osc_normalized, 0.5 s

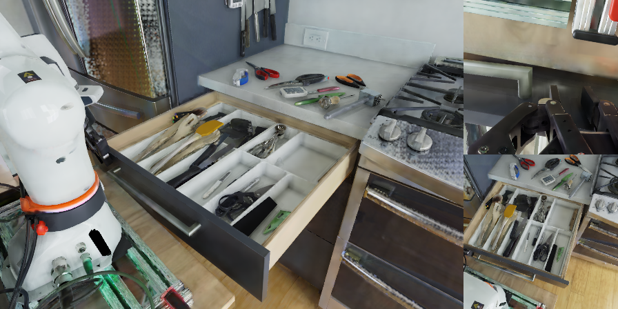R 141 225 -71, 18 -17 -97, -9 98 -19, 30. Camera -63 -514 412, 56 59 -57, 72 -70 -2

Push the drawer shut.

[0.119, 0.004, -0.001, 0.034, -0.032, 0.008, 0.31]
